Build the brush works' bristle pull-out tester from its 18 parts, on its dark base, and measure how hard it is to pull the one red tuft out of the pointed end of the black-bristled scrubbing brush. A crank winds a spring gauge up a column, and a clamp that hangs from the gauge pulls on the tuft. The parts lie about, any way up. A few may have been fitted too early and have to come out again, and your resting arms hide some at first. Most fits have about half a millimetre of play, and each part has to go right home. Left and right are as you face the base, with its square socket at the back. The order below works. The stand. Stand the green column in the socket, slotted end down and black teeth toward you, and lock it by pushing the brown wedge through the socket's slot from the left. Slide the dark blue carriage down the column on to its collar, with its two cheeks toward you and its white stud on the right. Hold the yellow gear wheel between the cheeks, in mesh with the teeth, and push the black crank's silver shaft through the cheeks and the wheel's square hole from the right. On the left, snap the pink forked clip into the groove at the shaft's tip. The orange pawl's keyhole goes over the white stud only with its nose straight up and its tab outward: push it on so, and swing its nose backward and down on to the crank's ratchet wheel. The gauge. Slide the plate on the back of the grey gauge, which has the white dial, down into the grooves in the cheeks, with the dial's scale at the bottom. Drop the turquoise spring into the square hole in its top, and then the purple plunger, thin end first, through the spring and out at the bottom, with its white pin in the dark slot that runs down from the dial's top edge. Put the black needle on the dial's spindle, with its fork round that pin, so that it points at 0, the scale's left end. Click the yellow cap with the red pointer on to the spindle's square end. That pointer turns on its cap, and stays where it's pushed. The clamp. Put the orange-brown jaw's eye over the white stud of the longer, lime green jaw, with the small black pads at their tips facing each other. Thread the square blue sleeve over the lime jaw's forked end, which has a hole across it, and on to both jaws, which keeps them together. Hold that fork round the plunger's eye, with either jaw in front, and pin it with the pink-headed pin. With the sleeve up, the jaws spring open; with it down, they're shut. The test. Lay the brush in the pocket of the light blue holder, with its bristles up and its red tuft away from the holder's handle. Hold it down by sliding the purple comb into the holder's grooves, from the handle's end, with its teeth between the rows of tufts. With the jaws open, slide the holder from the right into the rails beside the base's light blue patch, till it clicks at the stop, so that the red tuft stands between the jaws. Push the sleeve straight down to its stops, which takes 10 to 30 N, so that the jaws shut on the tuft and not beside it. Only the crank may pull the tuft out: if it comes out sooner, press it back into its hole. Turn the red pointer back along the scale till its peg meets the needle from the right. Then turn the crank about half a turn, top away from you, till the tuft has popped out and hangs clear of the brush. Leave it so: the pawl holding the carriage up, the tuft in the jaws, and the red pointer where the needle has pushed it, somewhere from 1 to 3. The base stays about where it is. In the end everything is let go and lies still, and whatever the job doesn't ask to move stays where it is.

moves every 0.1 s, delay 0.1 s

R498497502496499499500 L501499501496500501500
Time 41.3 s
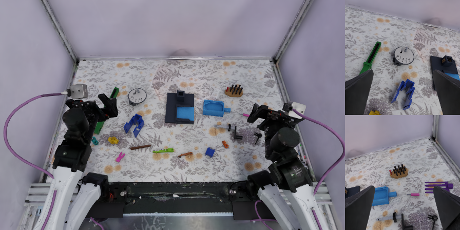C559 R583664361519498598597515481087 L435667371503515599597476500087

R496495504492498497500 L502498501492501502500
R492493507485495496500 L504497502485501504500
R489489509482494495500 L504493501482502505500
R488492508479492495500 L505495498479503506500
R487499507476492495500 L505502495477503507500
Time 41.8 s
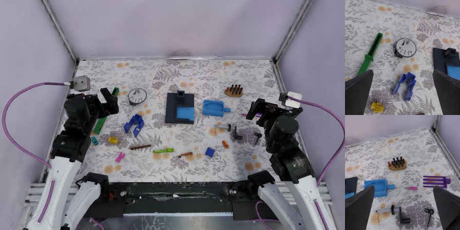C559 R581663364516512598598507483087 L436667373503529596598479503087

R488505505474492496500 L505507491475503508500
R489507503474492497500 L505508488474504508500
R490508501474492498500 L503508486474504508500
R490509499474492499500 L501506483474503509500
R490508498474493500500 L502505481475504509500
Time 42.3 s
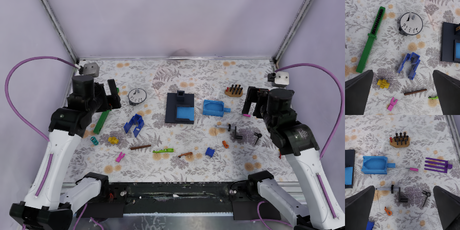C559 R576665369508543590600498492087 L438669373503558581599488505087

R490507497474493500500 L502505480475504509500
R493505494481495501500 L499505482481502507500
R495504492483496501500 L497503482484502506500
R496504490484496502500 L497501483487502505500
R496497493486497502500 L497498486489502505500
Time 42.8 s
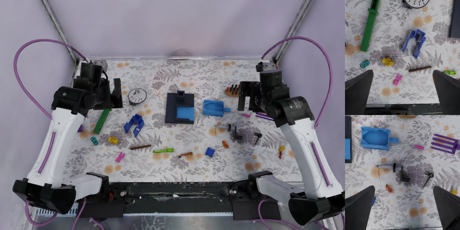C559 R572670370503568573600496499087 L440671370501577564600496503087

R495498496485497502500 L498498489491502505500
R495502494484497502500 L499498489491502504500
R497501493486498502500 L499497491494501503500
R498499493489498502500 L498496494497500503500
R499497493494499502500 L498496495
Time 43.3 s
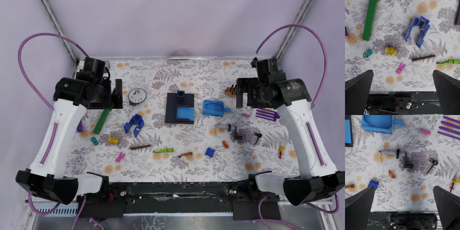C559 R570672370500581559600499502087 L440672368500584555600499502087

R500495494497499501500 L498495496
R501494496 L497495497
R502492497 L498495499
R502492499 L498497499
R502492500 L499498500
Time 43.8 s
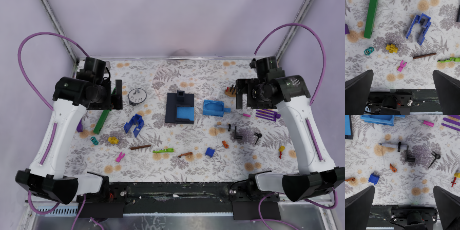C559 R570673369498584554600500503087 L440671367499584554600501501087

R502493500
R501496500
hold
hold
hold
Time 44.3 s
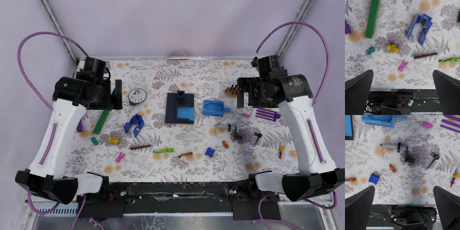C559 R570671369498583555600500503087 L439671366498584554600502502087

hold
L498502509497502501460
L495505518494503503460
L492515528490505505469
L488526531487506505500
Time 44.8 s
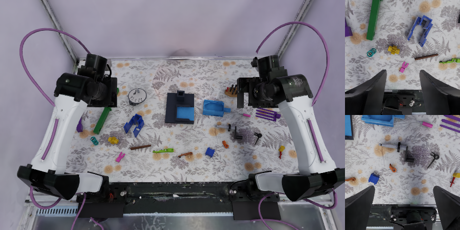C559 R570671369498584555600500503087 L439671370497585552600504500048

L486532529486506505500
L485533526487507503500
L486531526489508502500
L485531526490508501500
L485532527491508500500
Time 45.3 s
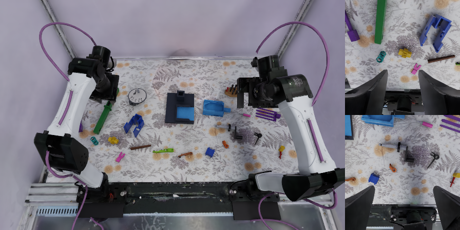C559 R570671369498584555600500503087 L434684381493593535599511493045

L484534526491507499500
L484535524491507499500
L483536522492507498500
L483538520492507497500
L482538518492507497500
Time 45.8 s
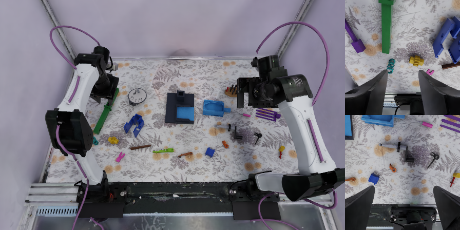C559 R570671369498584555600500503087 L427698389492597521598511484045

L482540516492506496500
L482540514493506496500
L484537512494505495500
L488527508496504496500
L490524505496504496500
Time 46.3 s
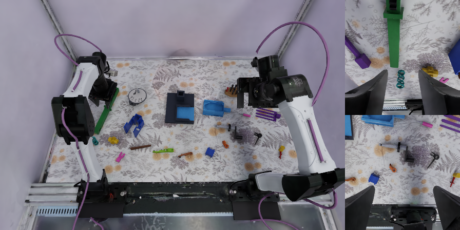C559 R570671369498584555600500503087 L420713394494599510597508477045

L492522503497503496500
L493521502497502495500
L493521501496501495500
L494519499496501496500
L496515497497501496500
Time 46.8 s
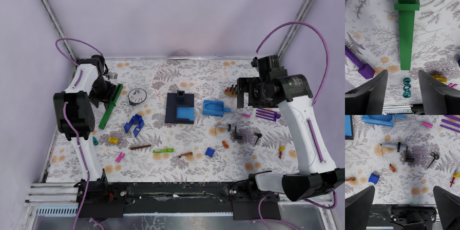C559 R570671369498584555600500503087 L417720396496600507596506473045

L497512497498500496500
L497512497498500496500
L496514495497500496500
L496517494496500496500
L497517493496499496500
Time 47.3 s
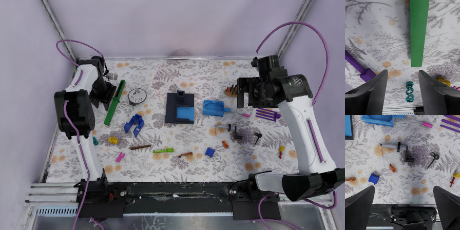C559 R570671369498584555600500503087 L416722397496600507596506472045

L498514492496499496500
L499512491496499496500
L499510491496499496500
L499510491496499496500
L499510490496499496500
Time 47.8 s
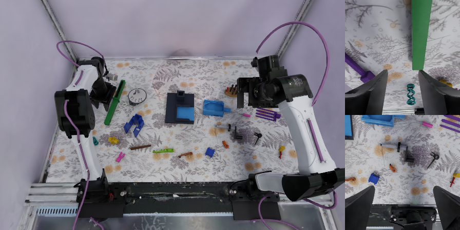C559 R570671369498584555600500503087 L416724398497600507596505471045

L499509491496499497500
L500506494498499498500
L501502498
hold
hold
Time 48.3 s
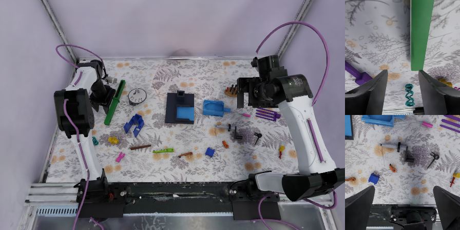C559 R570671369498584555600500503087 L416726395500600503596501472045

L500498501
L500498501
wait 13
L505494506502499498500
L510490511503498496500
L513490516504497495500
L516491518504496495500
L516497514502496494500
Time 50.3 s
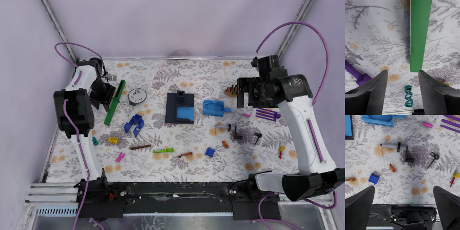C559 R570671369498584555600500503087 L416724398501600507597501474045

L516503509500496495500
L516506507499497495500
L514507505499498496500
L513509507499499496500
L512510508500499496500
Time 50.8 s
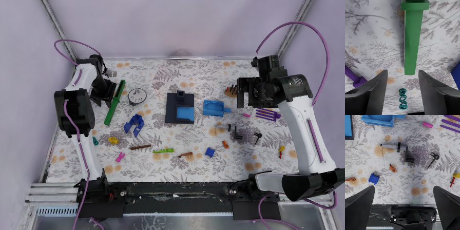C559 R570671369498583555600500503087 L419723401504599510597498478045

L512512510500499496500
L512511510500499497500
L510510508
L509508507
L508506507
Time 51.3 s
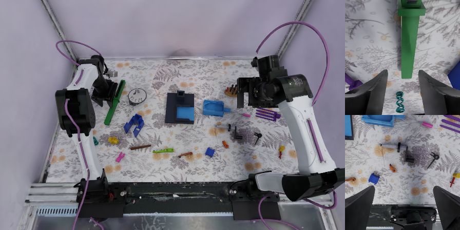C559 R570671369498583555600500503087 L420724402505599511598497479045

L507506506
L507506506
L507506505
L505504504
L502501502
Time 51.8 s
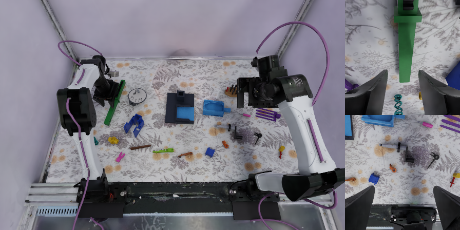C559 R570671369498583555600500503087 L422726403507599510598496479045

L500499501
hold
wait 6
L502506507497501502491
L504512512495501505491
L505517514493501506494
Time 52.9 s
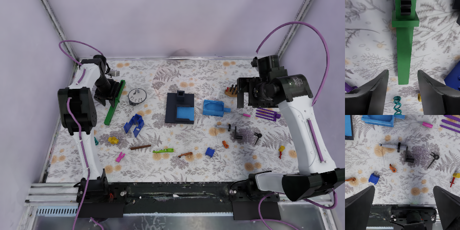C559 R570671369498583555600500503087 L423726405507599511598495479040

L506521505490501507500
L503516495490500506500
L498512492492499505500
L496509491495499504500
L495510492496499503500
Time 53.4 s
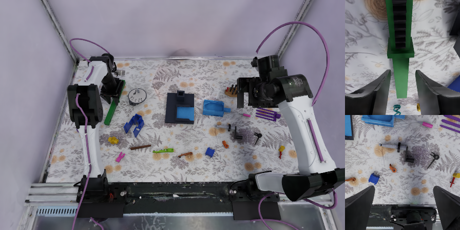C559 R570671369498583555600500503087 L425731410504600506597498478037

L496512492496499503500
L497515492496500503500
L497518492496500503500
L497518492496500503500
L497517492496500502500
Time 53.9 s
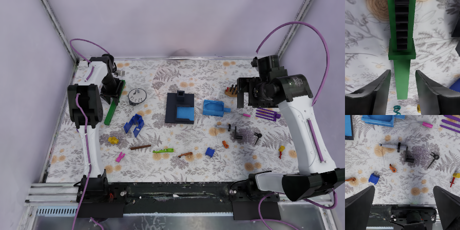C559 R570671369498583555600500503087 L425732410503600507598498478037

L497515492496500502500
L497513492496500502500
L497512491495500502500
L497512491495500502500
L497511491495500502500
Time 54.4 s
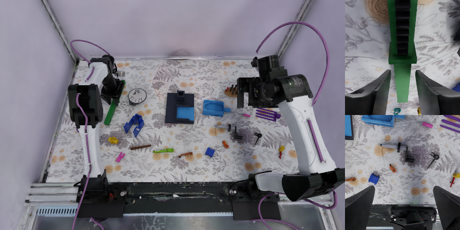C559 R570671369498583555600500503087 L425734411503600507598498478037

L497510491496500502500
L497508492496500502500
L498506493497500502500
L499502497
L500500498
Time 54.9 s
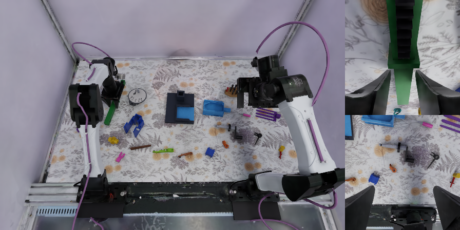C559 R570671369498583555600500503087 L424737409502600503598499478037

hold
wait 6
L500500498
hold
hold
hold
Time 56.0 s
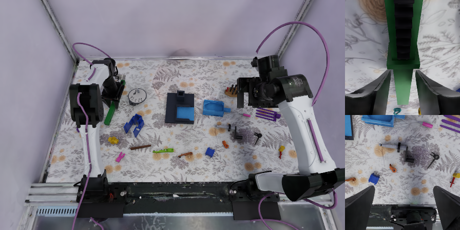C559 R570671369498583555600500503087 L424737408501600502598500478037

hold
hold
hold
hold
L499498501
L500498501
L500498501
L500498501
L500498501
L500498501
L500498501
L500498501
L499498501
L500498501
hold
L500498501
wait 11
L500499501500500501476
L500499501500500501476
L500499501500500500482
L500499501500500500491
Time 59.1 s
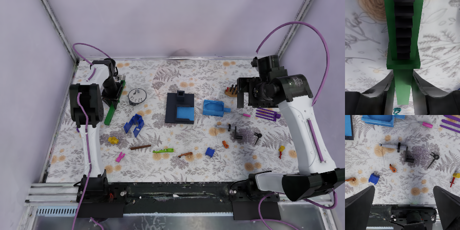C559 R570671369498583555600500503087 L424737408501600502598500478022

L500499501500500500491
L500499501500500500491
hold
hold
hold
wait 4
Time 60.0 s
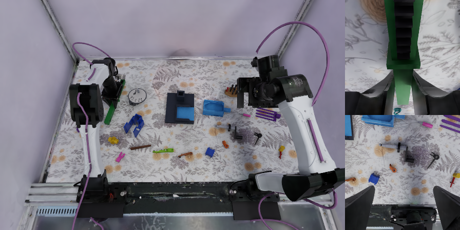C559 R570671369498583555600500503087 L424737409501600503598500478022

hold
L500496500
L500491500
L500481500
L500475499
L505464501503501501490
L509456504506502503490
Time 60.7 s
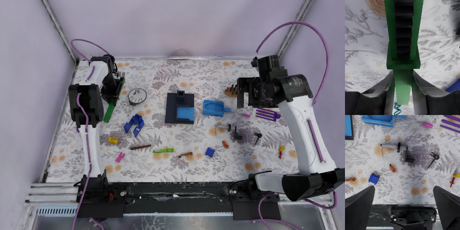C559 R570671369498583555600500503087 L425732409501600503598500478022

L518454508512504506490
L527453514518506508490
L532458518523506508490
L533466522525506508490
L531476524526504507490
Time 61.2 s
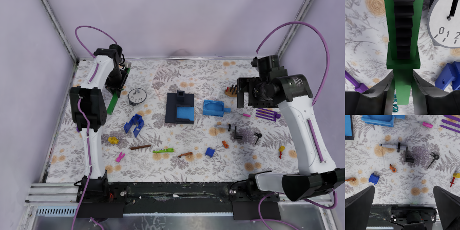C559 R570671369498583555600500503087 L434716413495598519595510471022

L530481528527503507490
L532481529529501506490
L535477531531501504490
L537472532533500502490
L538469533535500500490
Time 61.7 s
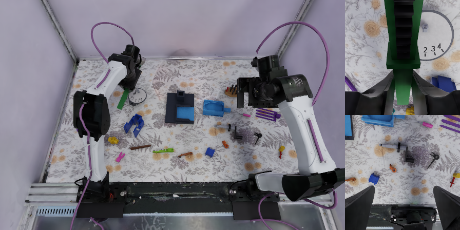C559 R570671369498583555600500503087 L448710417491590542592525468022

L525473529528499499490
L526473528528498498490
L529471527529498497490
L523475522525497497490
L530471521527498495490
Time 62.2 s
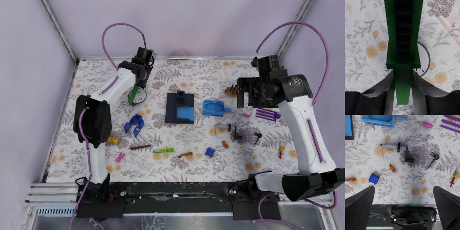C559 R570671369498583555600500503087 L460705422492577564590533472022

L536466521529498493490
L527469520526497493490
L532466518527497491490
L534463518529496490490
L528466516526496491490
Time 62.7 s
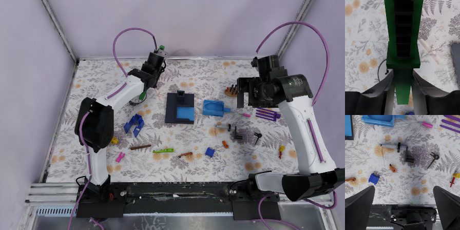C559 R570671369498583555600500503087 L473700424496563577591534476022

L532463514527496489490
L536461512529497486490
L527464511526496487490
L532462507527496485490
L535458506528496483490
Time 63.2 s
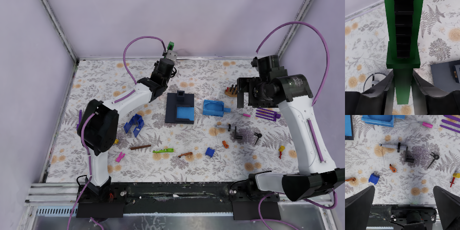C559 R570671369498583555600500503087 L485696425501547588593532482022

L527461506525495484490
L531463502525496482490
L533466499525496480490
L524472500521495483490
L526479497521495481490
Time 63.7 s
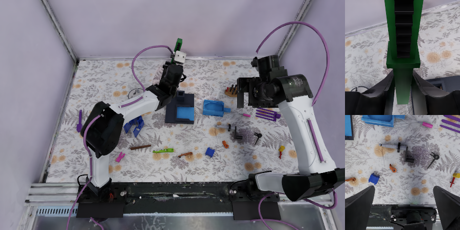C559 R570671369498583555600500503087 L497689424506527596596523488022

L527486495521496480490
L522494496518496482490
L518506497514496485490
L512512499511497487490
L506515500510496489490
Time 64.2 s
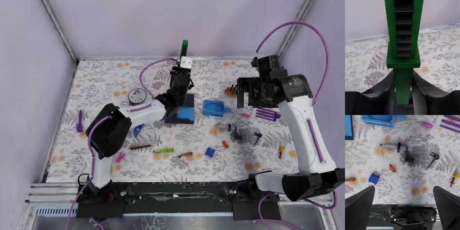C559 R570671369498583555600500503087 L507686420508511599599511491022

L504515500509497490490
L503510500508497492490
L503508500506498493490
L501507501506498493490
L500510501505498494490
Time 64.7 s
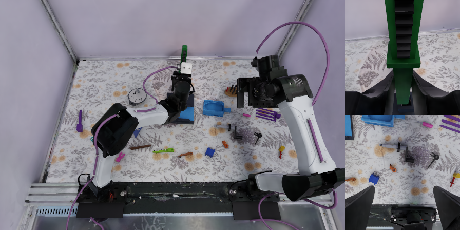C559 R570671369498583555600500503087 L508690420506505600600506493022

L500513501504499495490
L499516500503499496490
L500516500503499496490
L500513500503499496490
L500510501503499496490
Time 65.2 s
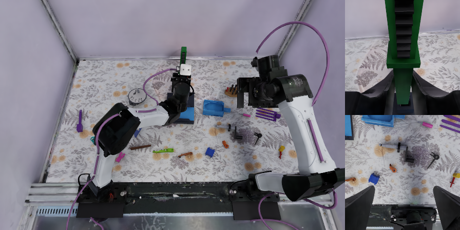C559 R570671369498583555600500503087 L508692420506504600600505494022

L500509500503499497490
L500507500503499496490
L500507500503499497490
L500508500503499497490
L500507500503499497490
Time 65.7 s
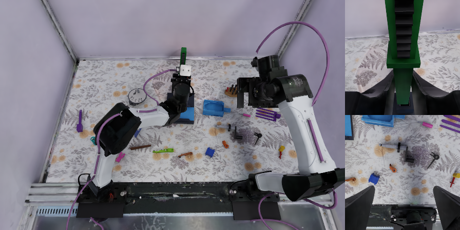C559 R570671369498583555600500503087 L508693420506504600600505494022

L500502500503499497490
L501494500504500496490
L501489501504500496490
L501490501503500497490
L500495500
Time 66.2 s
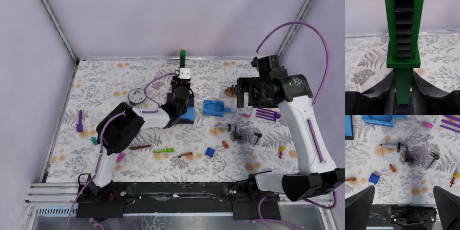C559 R570671369498583555600500503087 L508695420505502600600502495022

L500498500
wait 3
L502501500500502501490
L504502500501503500490
L504502500501503500490
L503502500501503500490
L503503500500503501490
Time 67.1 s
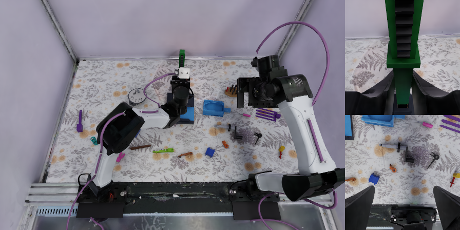C559 R570671369498583555600500503087 L508694420505500600600501495022

L502504500500503501490
L502504500
L501503500
L501502501
hold
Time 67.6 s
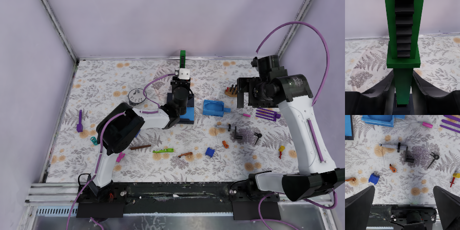C559 R570671369498583555600500503087 L509694420508500600600501492022

hold
hold
hold
hold
hold
